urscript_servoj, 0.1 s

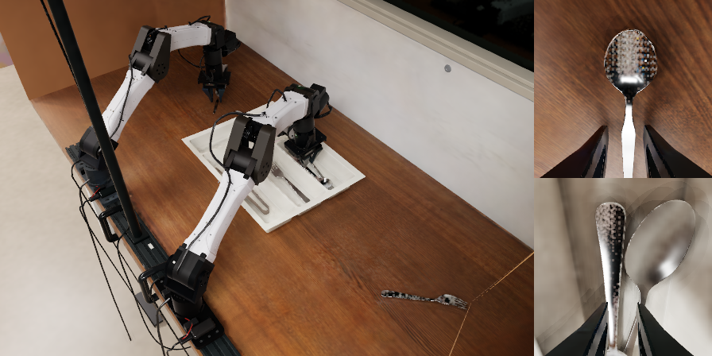R joints 24 153 144 -72 3 -66, 506 -40 30, 16 2 -99, 99 -3 16, 21. L joints 17 147 132 -74 0 -31, 472 401 13, -2 0 -100, 76 -65 -1, 28. Camera -195 -834 987, 41 59 -70, 81 -59 -1
servoj([0.4161, 2.6669, 2.5175, -1.2505, 0.0571, -1.1467]) # right
rq_move(196) # right
servoj([0.2889, 2.5610, 2.3099, -1.2973, -0.0055, -0.5493]) # left
rq_move(179) # left

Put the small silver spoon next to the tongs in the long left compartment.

rq_move(181) # right
servoj([0.2850, 2.5658, 2.3109, -1.3001, -0.0053, -0.5516]) # left
rq_move(205) # left
